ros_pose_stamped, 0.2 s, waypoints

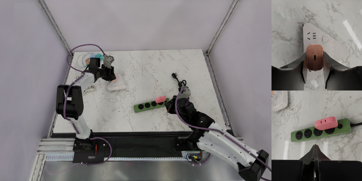R 203 -154 154, 81 33 -48, 11 -89 -44, 0. L 444 190 94, 56 -51 -65, -54 -82 18, 27. Camera -172 1 949, 50 3 -86, 0 -100 -3
right_pose: {position: {x: 0.2033, y: -0.1541, z: 0.1539}, orientation: {x: -0.858, y: 0.058, z: -0.458, w: 0.225}}
right_gripper: {position: 0.0000}
left_pose: {position: {x: 0.4436, y: 0.1903, z: 0.0939}, orientation: {x: 0.880, y: -0.224, z: 0.370, w: 0.196}}
left_gripper: {position: 0.0270}

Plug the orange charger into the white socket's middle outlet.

right_pose: {position: {x: 0.2037, y: -0.1545, z: 0.1541}, orientation: {x: -0.858, y: 0.058, z: -0.459, w: 0.225}}
left_pose: {position: {x: 0.4417, y: 0.1871, z: 0.0845}, orientation: {x: 0.884, y: -0.221, z: 0.359, w: 0.200}}
left_gripper: {position: 0.0000}
